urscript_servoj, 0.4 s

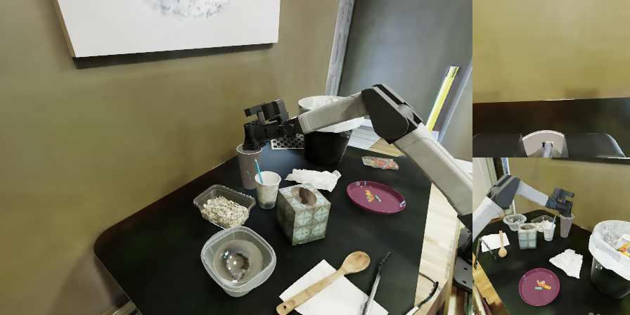R joints 0 142 113 6 0 -1, 676 5 167, 92 1 -40, 2 -100 0, 8. Camera 138 604 546, 62 -63 -46, -72 -69 -3
servoj([0.0057, 2.4738, 1.9636, 0.1032, -0.0077, -0.0096])
rq_move(228)

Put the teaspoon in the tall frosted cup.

servoj([0.0058, 2.4734, 1.9701, 0.0959, -0.0105, -0.0095])
rq_move(255)
